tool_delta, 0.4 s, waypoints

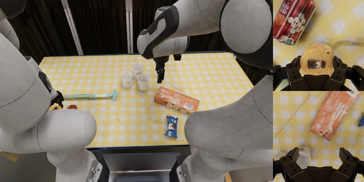R 108 576 596, 0 100 0, 2 0 -100, 85. L -427 700 467, -1 100 -1, -59 -1 -81, 64. Camera 739, -1 76 65, 100 1 0

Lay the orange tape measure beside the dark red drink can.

R500500500500500500501 L501497508500499500460
